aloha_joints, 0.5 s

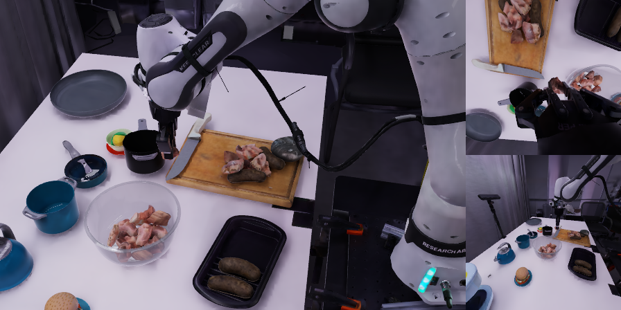R joints -16 27 -1 -112 1 140 -23, 596 -177 163, 0 -1 -100, -11 99 -1, 32. Camera 260 712 970, 15 -74 -66, -98 -20 0
[-0.271, 0.473, -0.018, -1.946, 0.011, 2.437, -0.406, 0.36]

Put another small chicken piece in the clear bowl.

[-0.176, 0.541, 0.000, -1.849, 0.000, 2.401, -0.271, 0.00]
